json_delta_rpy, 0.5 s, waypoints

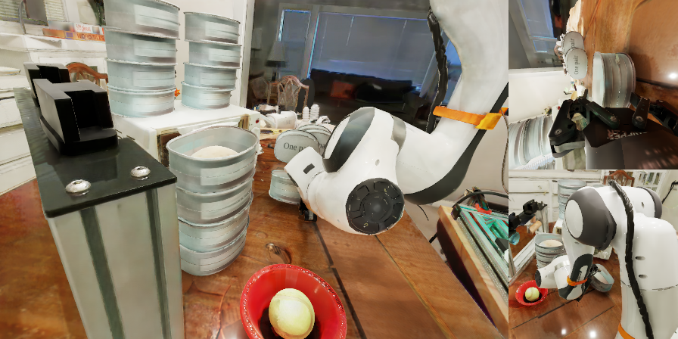R 507 -17 63, 34 -83 -44, -17 41 -90, 88. Camera 443 549 363, 29 -85 -44, -92 -37 10

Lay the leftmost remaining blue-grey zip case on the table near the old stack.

{"arm": {"position": {"x": -17.4, "y": 39.3, "z": -3.0}, "rotation": {"roll": 0.2, "pitch": 0.0, "yaw": -0.1}}}
